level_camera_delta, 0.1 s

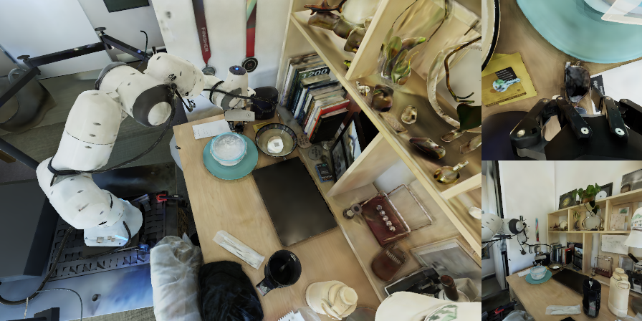R -9 938 764, 1 100 0, -100 1 2, 50. Camera 954, 0 86 50, 100 0 0

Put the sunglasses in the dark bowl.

R502503503501501500459
